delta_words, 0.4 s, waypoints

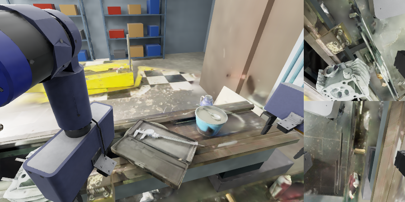R 358 318 277, -16 99 -5, -34 -1 94, 82. L -132 308 172, -10 99 3, -27 0 -96, 82. Base. Head 0 33. Camera 527, 0 55 84, 100 0 0

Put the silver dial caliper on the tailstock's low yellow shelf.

R right 0 tipaway 0 L right 0 B517492494 E500500
